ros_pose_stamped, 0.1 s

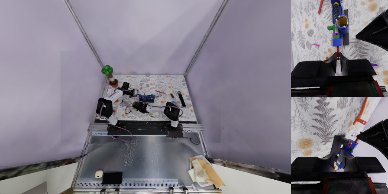R 258 53 81, 64 29 -72, 66 28 70, 24. L 341 108 108, 15 -75 -64, -97 2 -25, 9. Camera -175 -4 972, 50 0 -87, 1 -100 0
right_pose: {position: {x: 0.2580, y: 0.0530, z: 0.0811}, orientation: {x: 0.508, y: 0.775, z: 0.319, w: 0.201}}
right_gripper: {position: 0.0243}
left_pose: {position: {x: 0.3413, y: 0.1083, z: 0.1082}, orientation: {x: 0.597, y: -0.681, z: 0.368, w: 0.210}}
left_gripper: {position: 0.0088}

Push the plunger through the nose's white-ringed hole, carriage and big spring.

right_pose: {position: {x: 0.2582, y: 0.0530, z: 0.0810}, orientation: {x: 0.508, y: 0.775, z: 0.319, w: 0.200}}
right_gripper: {position: 0.0229}
left_pose: {position: {x: 0.3422, y: 0.1057, z: 0.1064}, orientation: {x: 0.601, y: -0.683, z: 0.363, w: 0.202}}
left_gripper: {position: 0.0000}
